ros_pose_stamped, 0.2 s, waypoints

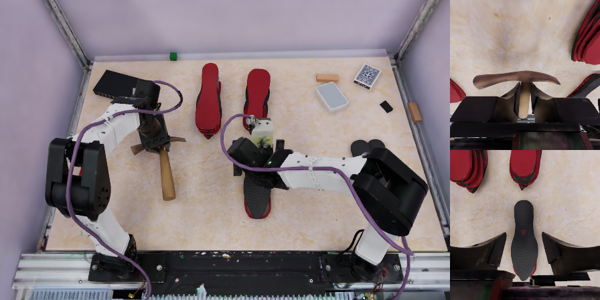R 285 -44 67, 72 0 -69, 0 -100 0, 86. L 336 237 71, 27 -4 -96, 26 -96 11, 22. Camera -165 15 956, 49 3 -87, 1 -100 -3
right_pose: {position: {x: 0.2855, y: -0.0437, z: 0.0670}, orientation: {x: -0.920, y: -0.001, z: -0.392, w: 0.002}}
right_gripper: {position: 0.0860}
left_pose: {position: {x: 0.3361, y: 0.2370, z: 0.0713}, orientation: {x: 0.981, y: 0.136, z: 0.134, w: 0.039}}
left_gripper: {position: 0.0224}

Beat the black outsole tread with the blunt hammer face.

right_pose: {position: {x: 0.2851, y: -0.0438, z: 0.0659}, orientation: {x: -0.921, y: -0.002, z: -0.389, w: 0.001}}
right_gripper: {position: 0.0866}
left_pose: {position: {x: 0.3127, y: 0.2427, z: 0.0597}, orientation: {x: 0.987, y: 0.134, z: 0.090, w: 0.025}}
left_gripper: {position: 0.0001}
